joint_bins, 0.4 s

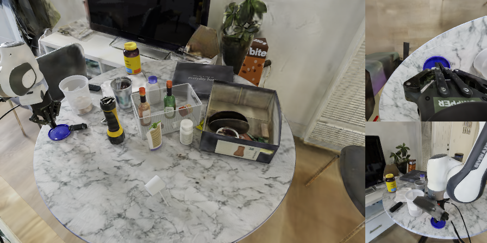R joints 51 33 -8 -129 7 161 118, 381 350 37, -2 -2 -100, 99 16 -2, 5. Camera 133 -467 742, 58 41 -70, 60 -80 2

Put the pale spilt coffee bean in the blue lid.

127 134 129 130 129 133 129 0
